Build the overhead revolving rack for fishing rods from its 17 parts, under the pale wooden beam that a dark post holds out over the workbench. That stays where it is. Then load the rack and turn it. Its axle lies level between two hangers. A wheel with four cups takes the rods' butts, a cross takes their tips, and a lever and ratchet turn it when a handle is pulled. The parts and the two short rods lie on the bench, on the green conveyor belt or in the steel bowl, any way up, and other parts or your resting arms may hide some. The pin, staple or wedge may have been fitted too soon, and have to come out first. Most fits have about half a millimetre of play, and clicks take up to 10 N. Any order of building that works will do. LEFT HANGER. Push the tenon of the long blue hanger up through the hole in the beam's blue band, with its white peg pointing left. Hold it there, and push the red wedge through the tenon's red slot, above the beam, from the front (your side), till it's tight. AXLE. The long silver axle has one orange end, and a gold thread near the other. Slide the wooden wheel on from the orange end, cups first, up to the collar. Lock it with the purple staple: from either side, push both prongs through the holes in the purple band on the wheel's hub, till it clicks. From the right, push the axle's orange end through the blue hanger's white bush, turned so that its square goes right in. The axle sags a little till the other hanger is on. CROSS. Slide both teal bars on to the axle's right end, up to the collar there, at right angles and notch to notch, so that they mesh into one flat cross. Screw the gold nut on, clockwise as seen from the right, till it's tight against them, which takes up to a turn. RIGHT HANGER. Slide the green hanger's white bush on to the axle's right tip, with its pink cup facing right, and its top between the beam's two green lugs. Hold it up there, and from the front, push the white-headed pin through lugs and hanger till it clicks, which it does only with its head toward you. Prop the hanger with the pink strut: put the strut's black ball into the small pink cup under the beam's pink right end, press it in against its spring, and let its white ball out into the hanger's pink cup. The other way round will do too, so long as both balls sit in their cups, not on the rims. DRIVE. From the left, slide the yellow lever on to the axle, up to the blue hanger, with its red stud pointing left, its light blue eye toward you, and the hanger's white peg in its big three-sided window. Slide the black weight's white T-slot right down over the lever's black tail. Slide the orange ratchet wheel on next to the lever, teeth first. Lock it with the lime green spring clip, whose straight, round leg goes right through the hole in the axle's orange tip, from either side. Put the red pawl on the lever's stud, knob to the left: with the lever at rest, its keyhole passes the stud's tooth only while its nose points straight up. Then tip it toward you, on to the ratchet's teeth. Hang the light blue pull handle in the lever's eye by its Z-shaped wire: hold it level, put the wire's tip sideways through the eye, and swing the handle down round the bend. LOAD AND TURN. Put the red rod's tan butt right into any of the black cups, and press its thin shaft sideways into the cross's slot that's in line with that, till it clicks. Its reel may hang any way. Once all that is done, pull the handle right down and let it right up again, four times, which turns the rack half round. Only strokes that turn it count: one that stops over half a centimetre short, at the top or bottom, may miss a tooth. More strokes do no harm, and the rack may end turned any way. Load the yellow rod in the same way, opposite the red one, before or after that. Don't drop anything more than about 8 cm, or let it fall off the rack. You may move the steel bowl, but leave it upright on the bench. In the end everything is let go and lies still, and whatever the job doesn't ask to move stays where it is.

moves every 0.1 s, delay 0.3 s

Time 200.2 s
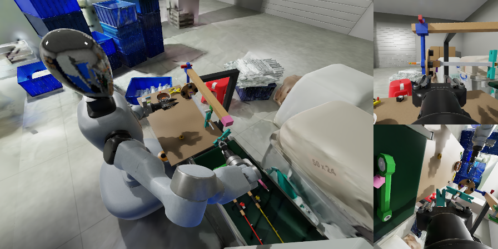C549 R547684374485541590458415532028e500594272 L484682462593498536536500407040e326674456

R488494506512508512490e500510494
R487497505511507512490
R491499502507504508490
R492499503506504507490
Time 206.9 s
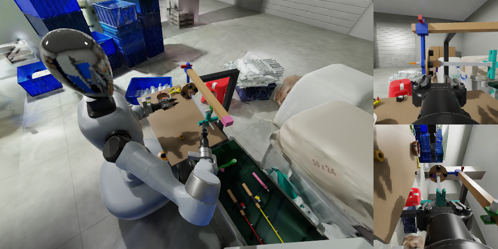C549 R527676404505497600501400497028e508608275 L484682462593498536536500407040e326674456

R498500503
R498500503
R499500503
R499500503
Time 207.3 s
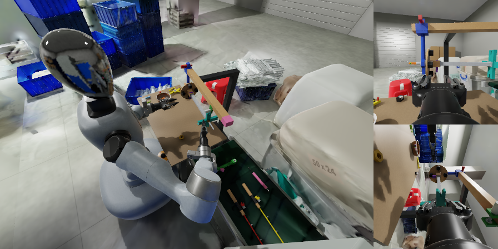C549 R526676405505497600501400497028e509608276 L484682462593498536536500407040e326674456

R499499503
R498499503
R498499503
R497499502
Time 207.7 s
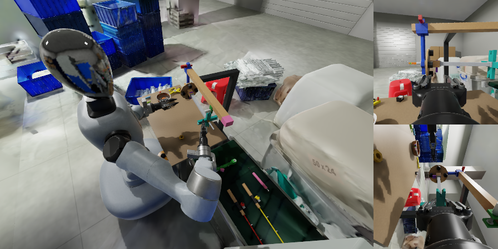C549 R526676406506497600501400497028e509608276 L484682462593498536536500407040e326674456

R497499502
R497499502
R497499502
R497498502
R497498502
R497499502
R497499502500499500516
R497498502500499500516
R497498502500499500514
R500500500500500500505
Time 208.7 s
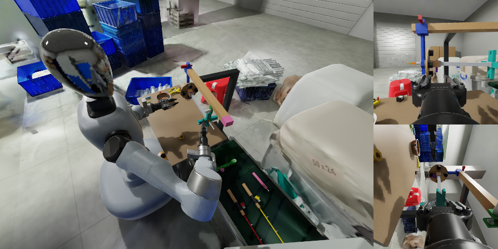C549 R527677406506497600501400497028e509608277 L484682462593498536536500407040e326674456

hold
hold
hold
R500500496
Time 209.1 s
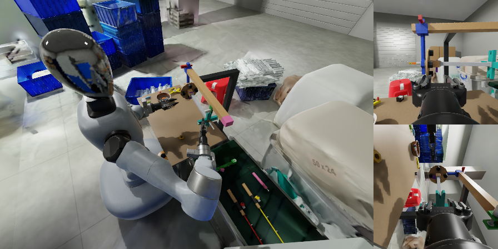C549 R526676407505497600501400497043e509608277 L484682462593498536536500407040e326674456

R500500492
R501500490
R501500490
R501500490
R501500490
R500499479500500500510
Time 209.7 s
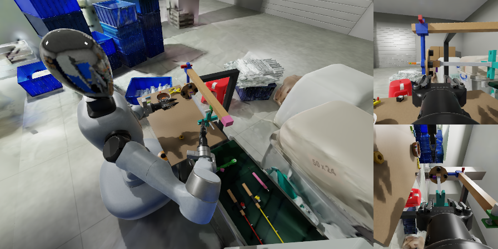C549 R525676405505498600501400498043e508608275 L484682462593498536536500407040e326674456

R499499469500500500510
R501499467500502500507
R501499480
R501498484
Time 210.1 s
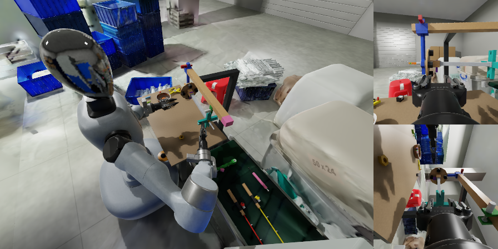C549 R524677398503498600501400498048e505608270 L484682462593498536536500407040e326674456

R499499484
R500500483
R500499487
R501499489
